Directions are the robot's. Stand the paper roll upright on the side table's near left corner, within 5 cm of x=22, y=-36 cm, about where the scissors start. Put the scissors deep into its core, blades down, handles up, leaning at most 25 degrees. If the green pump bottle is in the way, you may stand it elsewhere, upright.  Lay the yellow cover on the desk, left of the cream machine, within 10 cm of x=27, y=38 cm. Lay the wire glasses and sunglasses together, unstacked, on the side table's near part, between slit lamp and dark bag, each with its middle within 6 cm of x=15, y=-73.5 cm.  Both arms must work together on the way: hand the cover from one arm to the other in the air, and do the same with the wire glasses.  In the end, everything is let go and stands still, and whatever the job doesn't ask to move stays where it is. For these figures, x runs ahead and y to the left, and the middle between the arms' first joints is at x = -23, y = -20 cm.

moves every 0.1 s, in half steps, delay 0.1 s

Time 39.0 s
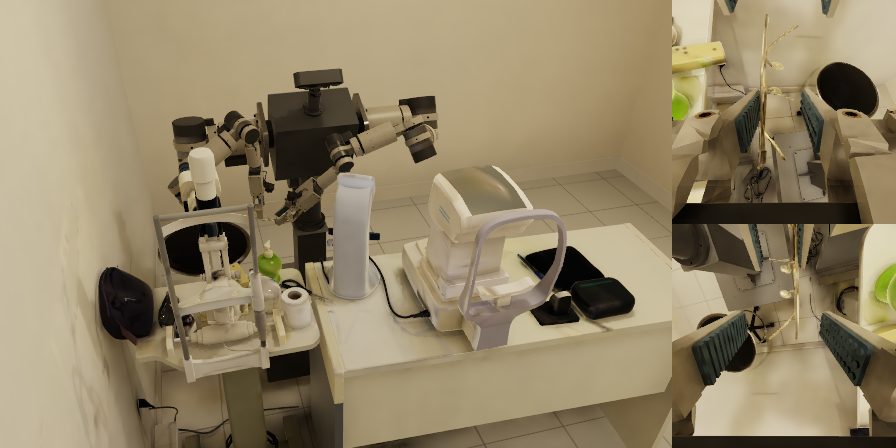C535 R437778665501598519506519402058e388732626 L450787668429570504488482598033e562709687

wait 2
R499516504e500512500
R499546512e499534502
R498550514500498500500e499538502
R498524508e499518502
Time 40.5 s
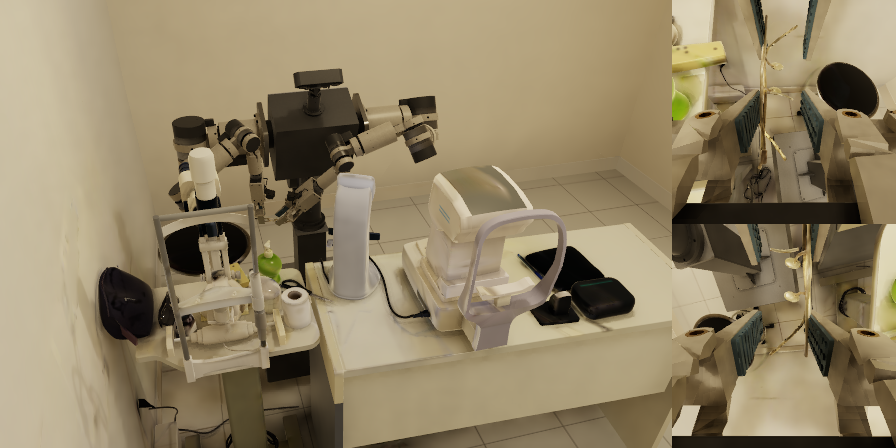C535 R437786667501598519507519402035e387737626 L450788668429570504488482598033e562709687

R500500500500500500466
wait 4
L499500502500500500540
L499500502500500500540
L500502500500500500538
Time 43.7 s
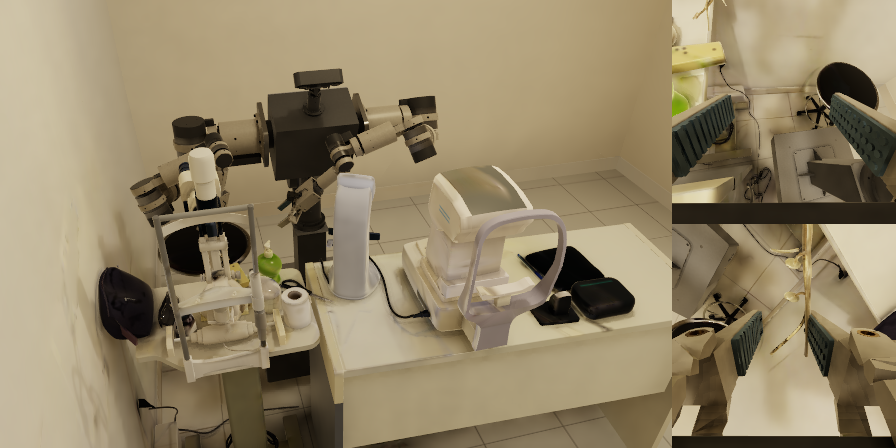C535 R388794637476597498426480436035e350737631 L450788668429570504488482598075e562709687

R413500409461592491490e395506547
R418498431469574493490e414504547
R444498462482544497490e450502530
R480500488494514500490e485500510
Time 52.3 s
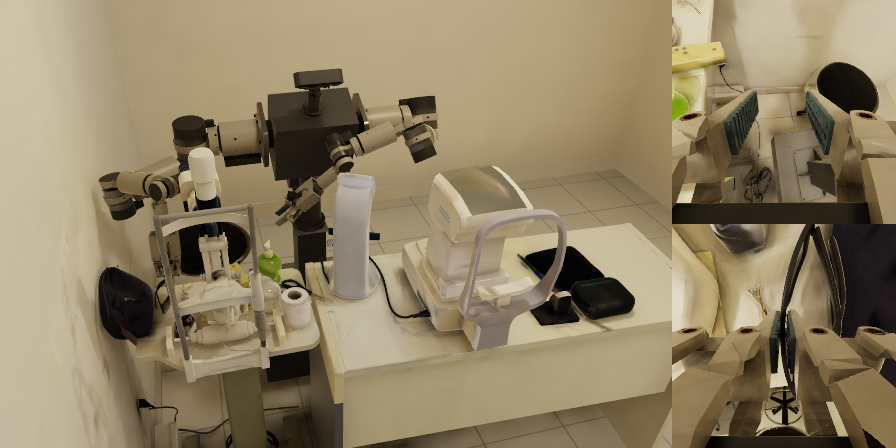C535 R377802591503598479401500485005e326742645 L450788668429570504488482598041e562709687

hold
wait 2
R504514514502498501496e496508505
R511538543504494501496e490522514
R510540546504494501496e489524516
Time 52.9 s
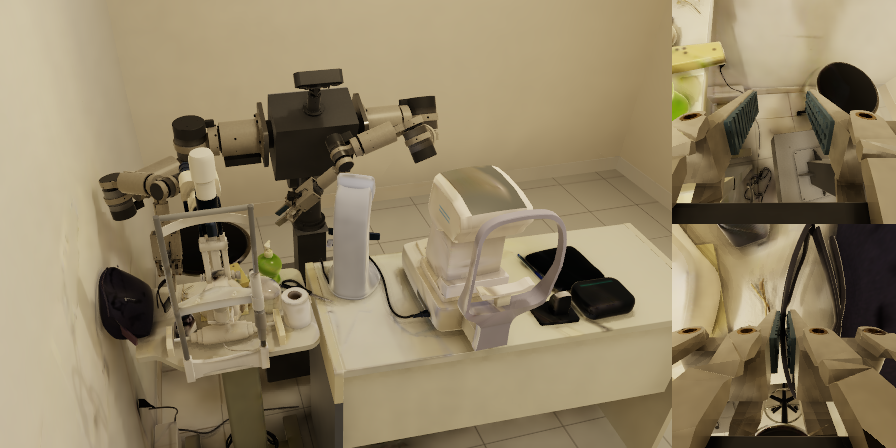C535 R378807597503598481402499482005e325744646 L450788668429570504488482598041e562709687

R504520524e493512509
R501504504
hold
hold
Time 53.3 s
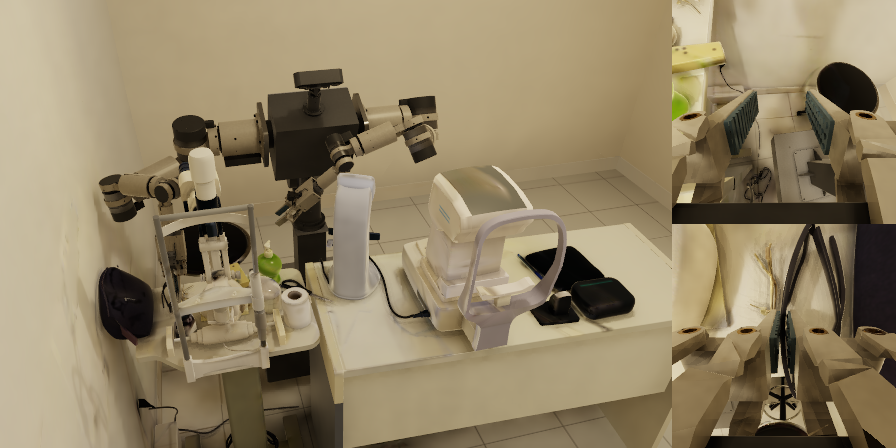C535 R379808598503598481402499481005e325746647 L450788668429570504488482598041e562709687

hold
R500500500500500500540
R500500500500500500540
R500500500500500500540
R500500500500500500540
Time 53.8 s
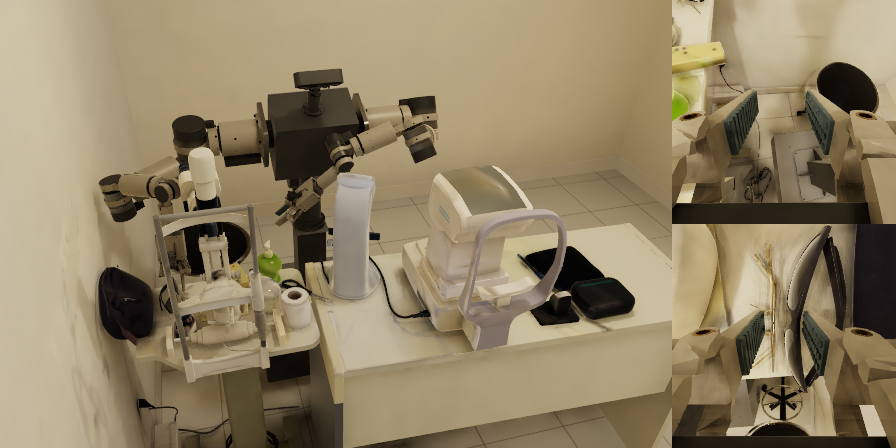C535 R379808598503598481402499482045e325746647 L450788668429570504488482598041e562709687

R500500500500500500530
R500500500500500500518
R500500500500500500505
hold
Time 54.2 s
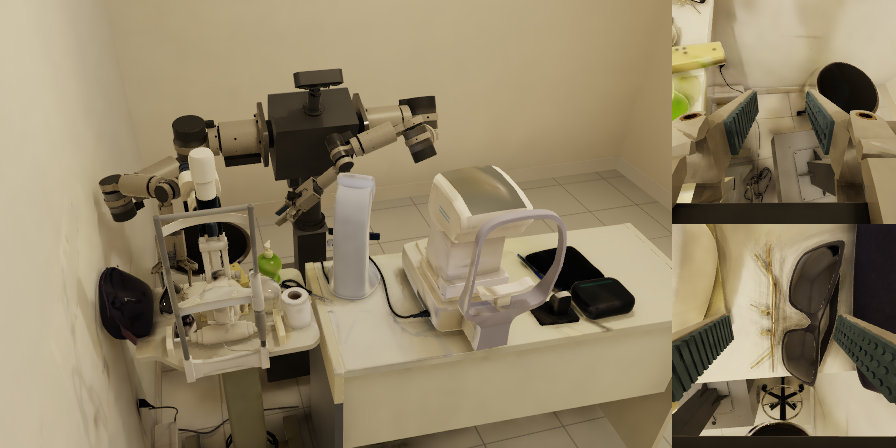C535 R379808598503598481402499482075e325745647 L450788668429570504488482598041e562709687

hold
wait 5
R500488500500500500460
R500476500500500500460
R500472500501500498460
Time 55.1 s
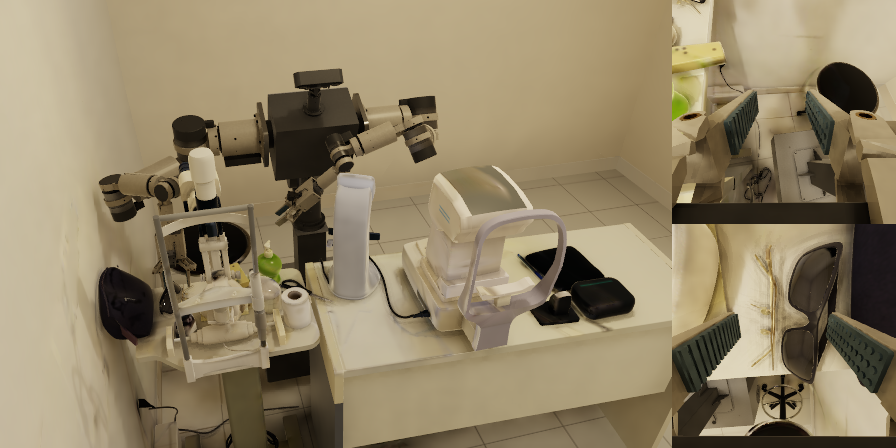C535 R379806598503598481402499482048e325744647 L450788668429570504488482598041e562709687

R500472500501500498478e494462500
R501472498500498500493e494456498
R497482497
R498496499
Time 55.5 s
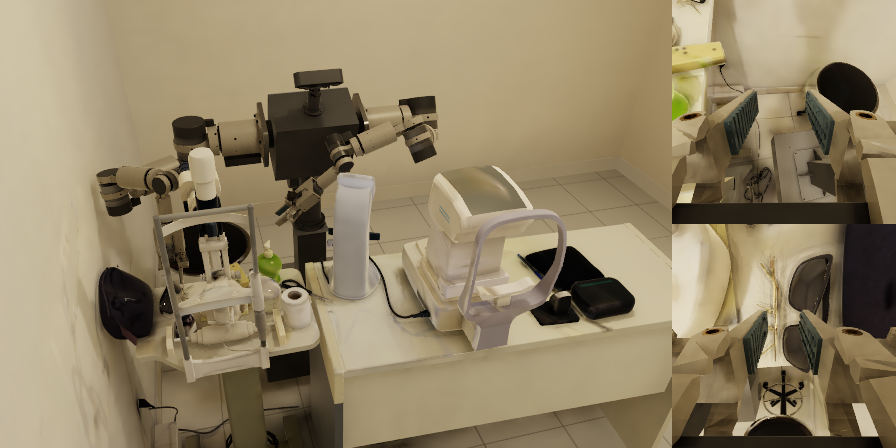C535 R379801598504598482402500481026e324739646 L450788668429570504488482598041e562709687

hold
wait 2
R516494502497496497500e500502500
R553478511493486488500e502508499
R593458524490474476500e505516497
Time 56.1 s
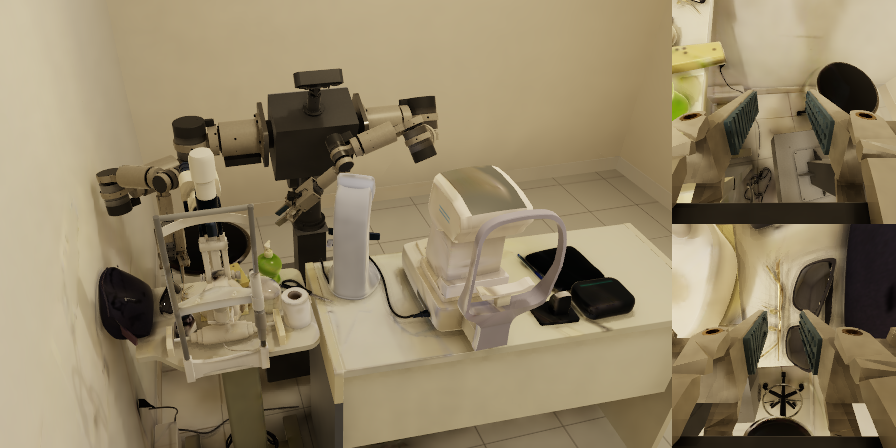C535 R384799599509597479403504476026e324740646 L450788668429570504488482598041e562709687

R620438540486464469500e505522497
R626422554483460464500e505526497
R617418564481460464500e504530499
R592422563482466468500e504530501
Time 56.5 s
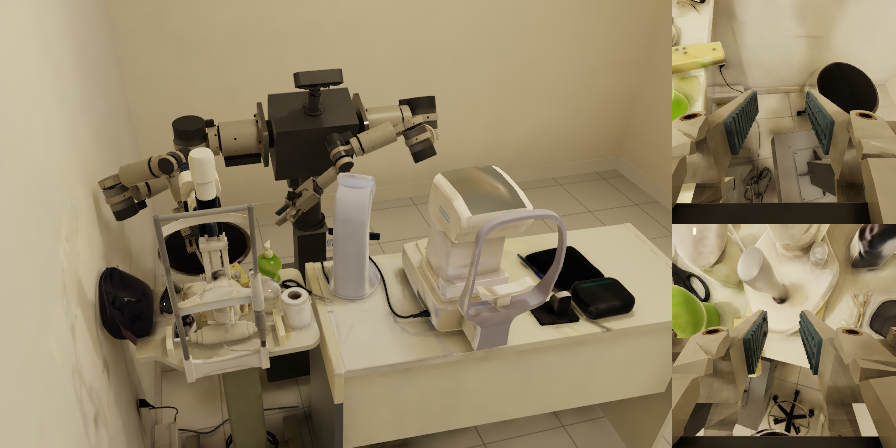C535 R410783611540588475418523448026e325744646 L450788668429570504488482598041e562709687

R567436556485472473500e504524501
R538462534490484485500e502516501
R511486511497496495500e502504499
hold
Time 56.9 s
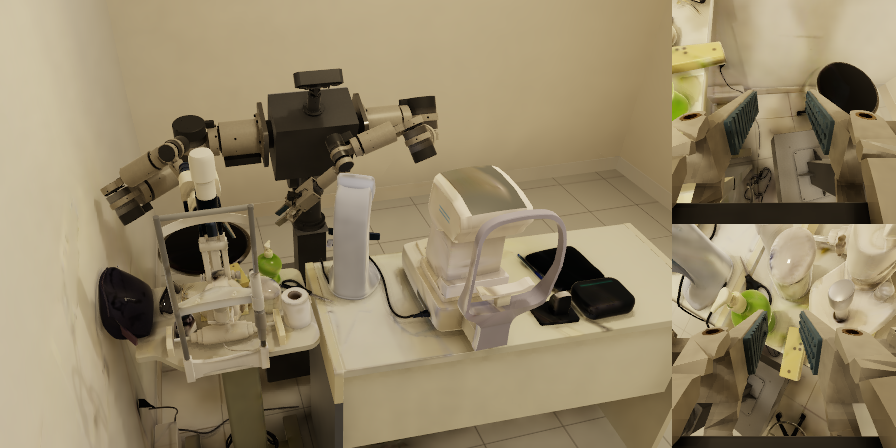C535 R420773618554580475429528436026e326748645 L450788668429570504488482598041e562709687

hold
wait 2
R508500500499496502500e508500494
R530502498495488503500e527498477
R559502496490480507500e553496459
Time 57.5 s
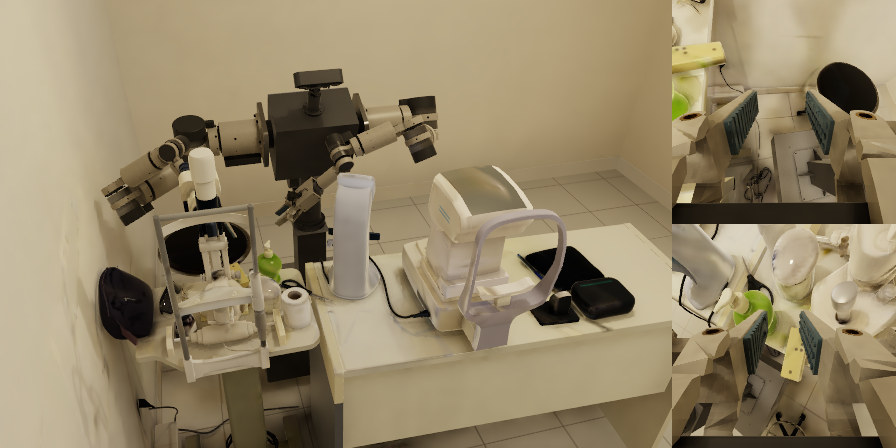C535 R423773618555580475431526433026e331747642 L450788668429570504488482598041e562709687

R584504499485472510500e581488442
R603502504480464513500e600484441
R611502512477460516500e616476443
R617502520474458518500e628472451
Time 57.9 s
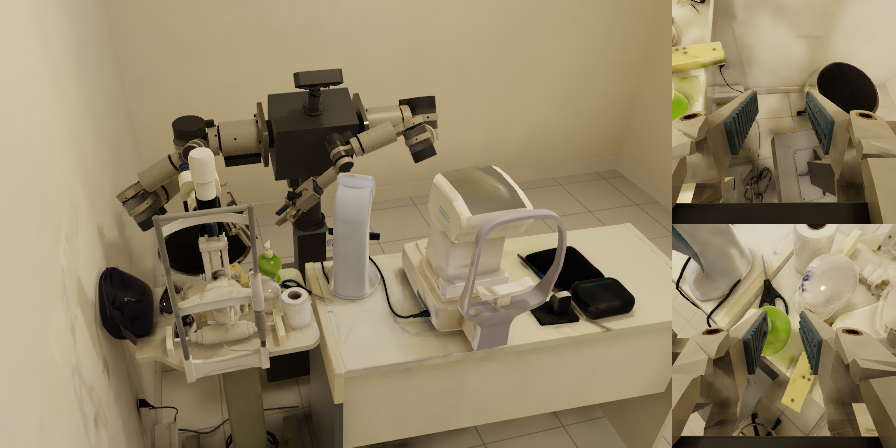C535 R444774619552582477449509415026e350744632 L450788668429570504488482598041e562709687

R613502528472460519500e629468463
R605500534472464517500e622468478
R588500533473468515500e605472490
R563500526478476511500e577478499
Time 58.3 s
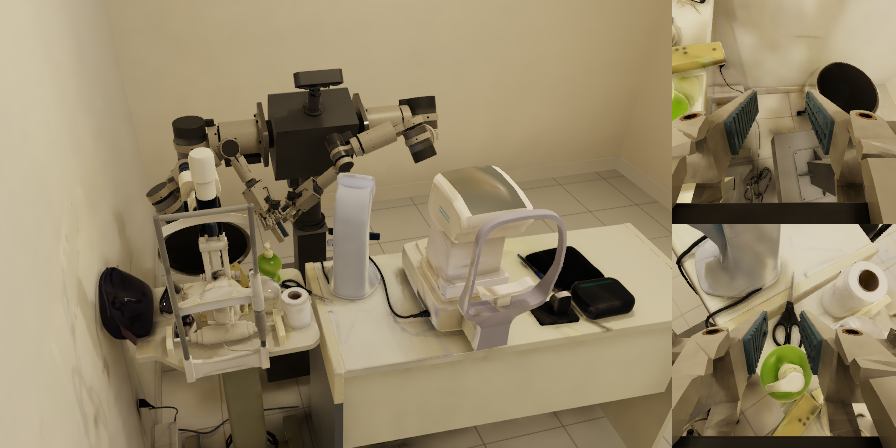C535 R466774625548583473474484405026e373739626 L450788668429570504488482598041e562709687

R537500517488486507500e546488500
R515500506495494503500e518494501
hold
hold
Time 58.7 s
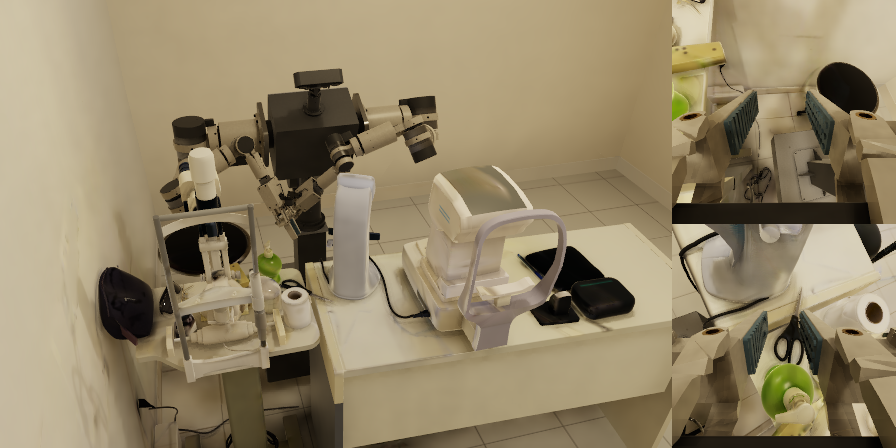C535 R470774627548583472480479404026e381736626 L450788668429570504488482598041e562709687

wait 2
R501512498503502503500e504498501
R500538492511504513500e512498501
R496568484519508522500e522496502
R491588479522512527500e526496503
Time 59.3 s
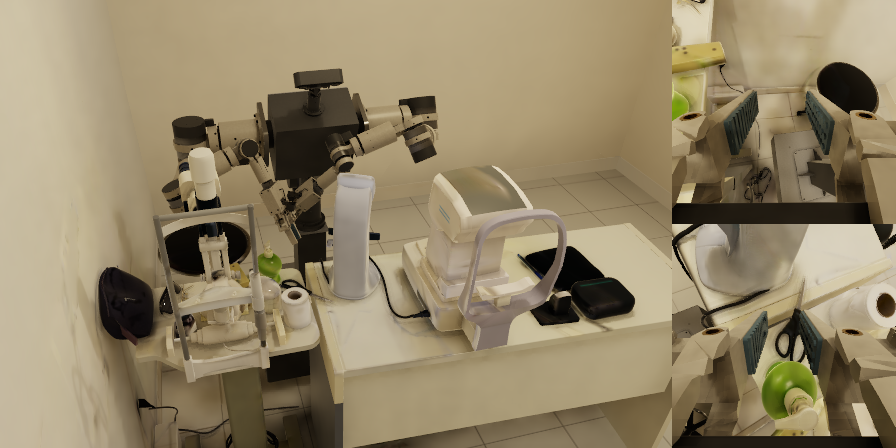C535 R470783625539589477479484404026e384736626 L450788668429570504488482598041e562709687

R487598473525516530500e534494505
R483596470525518528500e536494506
R478588467522520525500e534496505
R478570467515520519500e529498506
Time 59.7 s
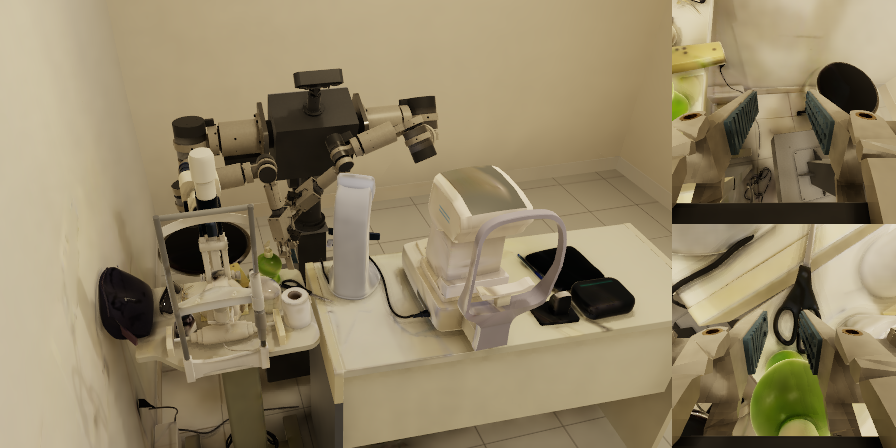C535 R466804619516598491468497405026e390735627 L450788668429570504488482598041e562709687

R483552470511518513500e524498505
R491528481506510508500e515498504
R496508493e506500502
hold
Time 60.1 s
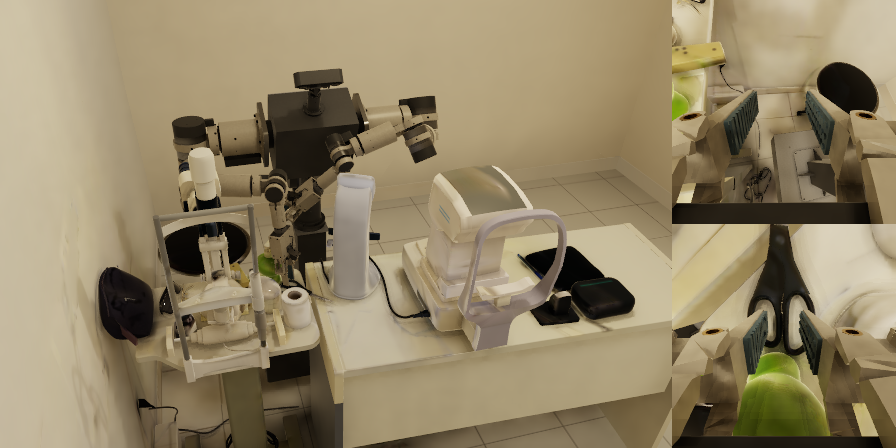C535 R464811614509599495460499408026e394735628 L450788668429570504488482598041e562709687

hold
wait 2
R499514502e498510499
R497540503500496500500e494524500
R495544503e492526500
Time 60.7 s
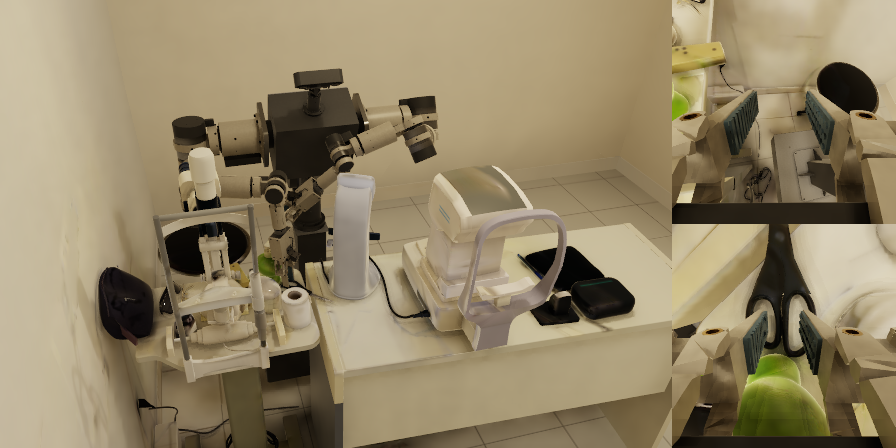C535 R464816615510599495462499408026e394737628 L450788668429570504488482598041e562709687

R495520503e496512501
R498504501
hold
hold
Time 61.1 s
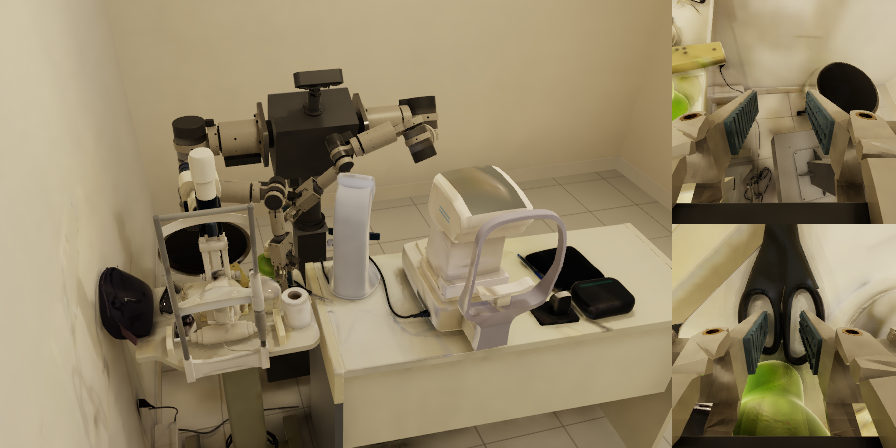C535 R463817615509599496462500407026e393739628 L450788668429570504488482598041e562709687

hold
R500500500500500500474
R500500500500500500474
R500500500500500500484
R500500500500500500484
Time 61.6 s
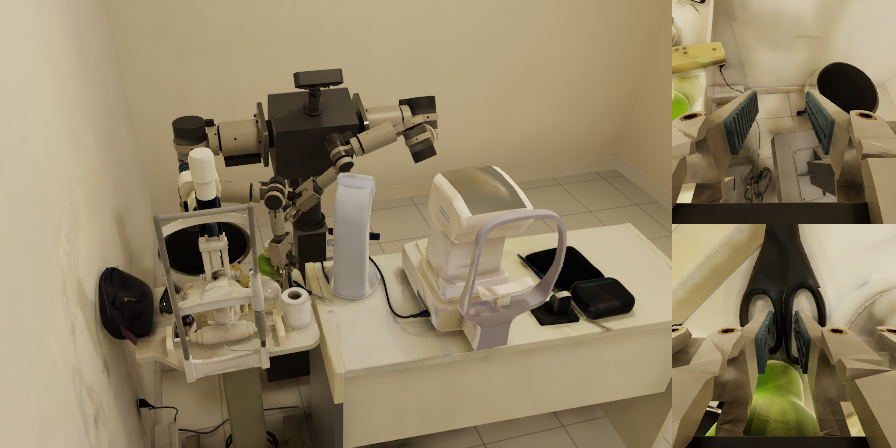C535 R463817615509599496462500408017e393739628 L450788668429570504488482598041e562709687

R500500500500500500484
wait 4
L502502499e500500500
L509506496497502497500e504500499
L520510495491506493500e509498498
L526514495488508492500e513498497
L533518493484510491500e517498499
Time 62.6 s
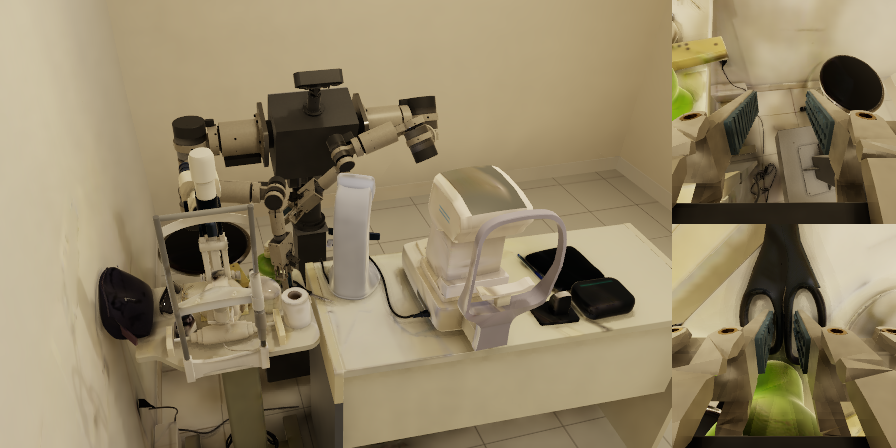C535 R463817615509599496462500408017e393739628 L454790667432573503492489599041e564709687

L540520490480512488500e519496497
L545520488479514486500e523496498
L547518486477516487500e526498497
L548514484472518488500e530496498
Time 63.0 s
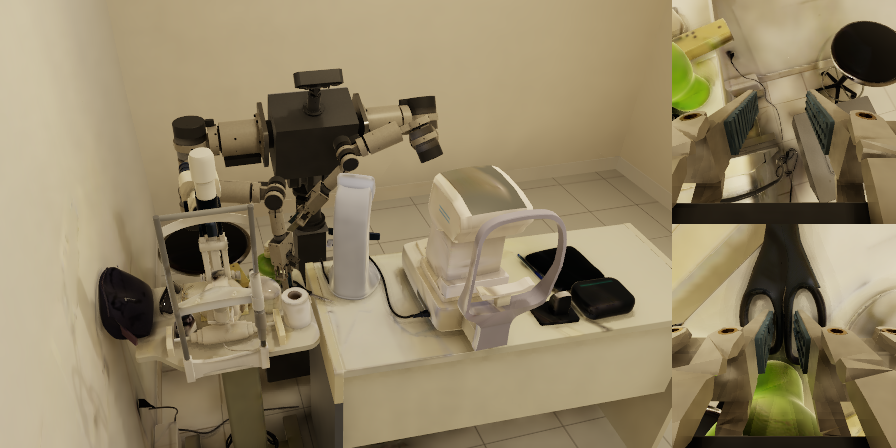C535 R463817615509599496462500408017e393739628 L464794664439579497503506600041e569708686

L546510486472518488500e530496498
L546508486470520487500e530496498
L541502487470520489500e529498500
L537496487469522491500e531498500
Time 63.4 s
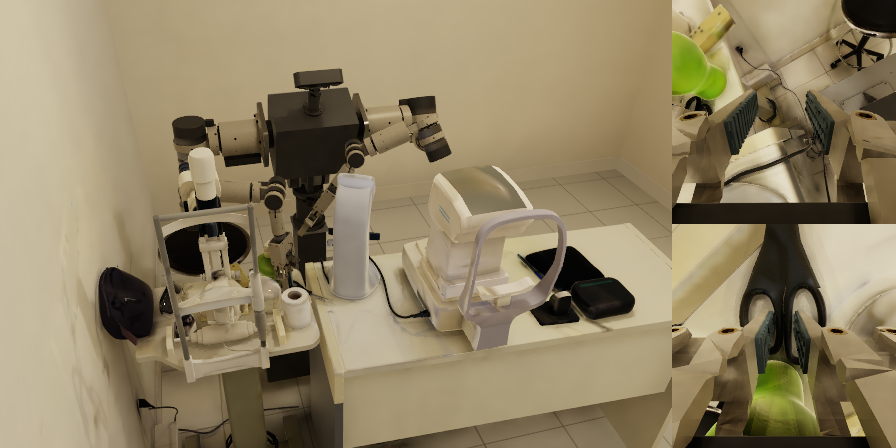C535 R463817615509599496462500408017e393739628 L474795661446583485522531593041e576707686

L529492492471522492500e531498500
L524488494471522494500e529500500
L519484499472522496500e531498502
L514482502472520496500e529498502
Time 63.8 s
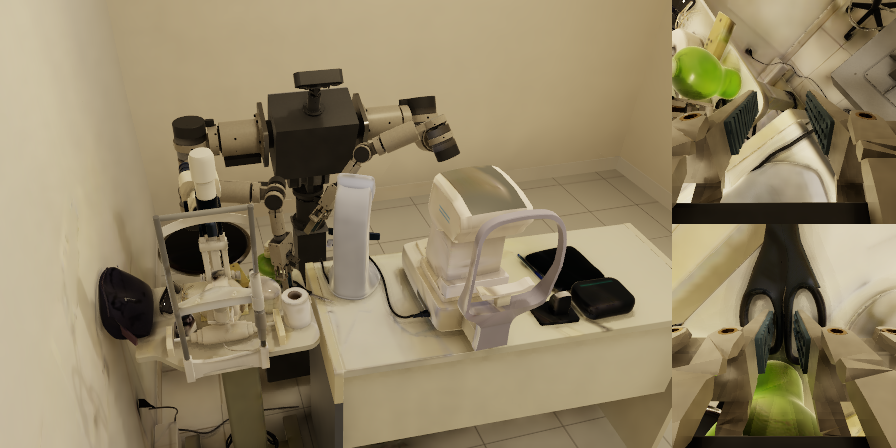C535 R463817615509599496462500408017e393739628 L479792660446580476538549578041e583707686

L510480503473518499500e526500503
L506478508479518500500e526500503
L506478510481516501500e522500502
L502480509483514501500e518500503
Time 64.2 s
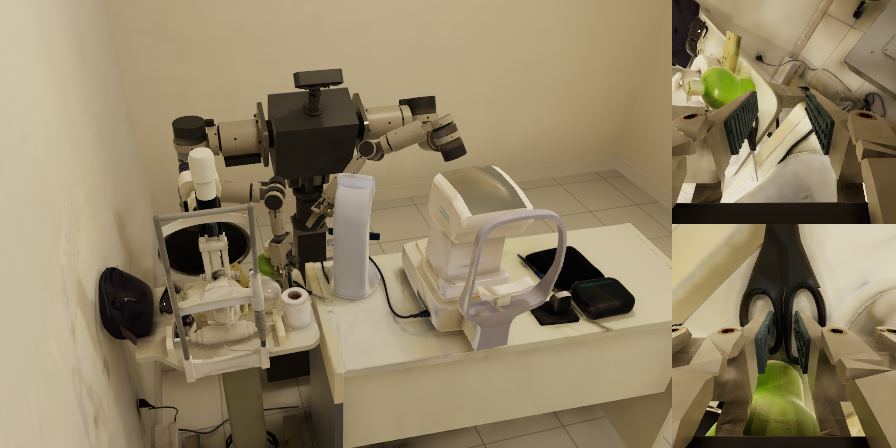C535 R463817615509599496462500408017e393739628 L480788661443576470547561564041e587707687

L502486509487512501500e514500502
L500488508489508501500e510500501
L501494504494504500500e504500501
L499498502e502500501
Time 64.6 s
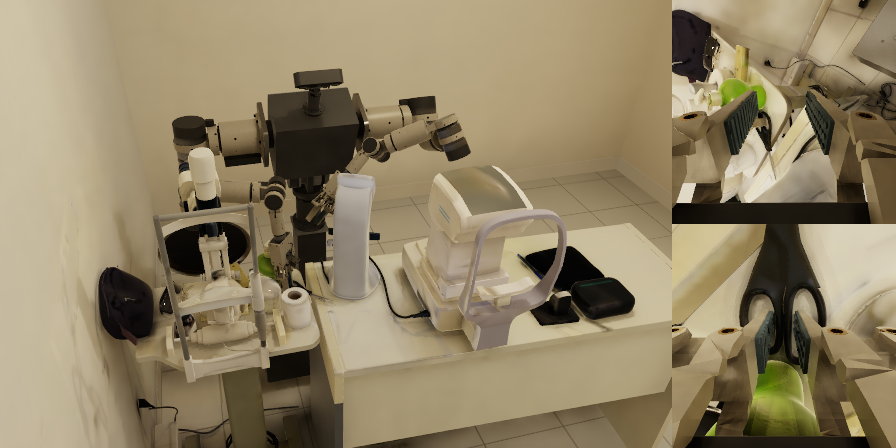C535 R463817615509599496462500408017e393739628 L480785663440574468550566556041e589707687

hold
hold
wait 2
R502496499501502498490e500500500
R509486496499510496490e500498500
